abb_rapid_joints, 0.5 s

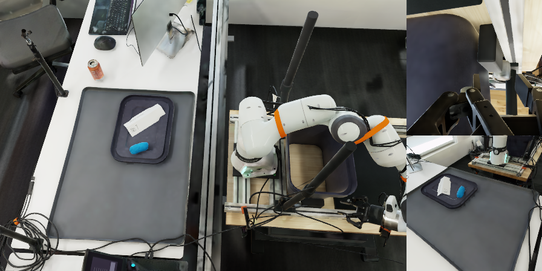R joints 8 -66 130 -77 27 67 147, -226 -410 102, 31 77 -55, -94 32 -9, 46. Camera -618 160 1478, 45 3 -89, 7 -100 0
MoveAbsJ [8.1,-65.8,129.8,-77.4,26.6,66.6,147.0], vmax, fine, tool0;
g_MoveTo 46.1;

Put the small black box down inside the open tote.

MoveAbsJ [8.2,-65.7,129.5,-78.4,27.1,66.9,147.2], vmax, fine, tool0;
g_MoveTo 46.0;
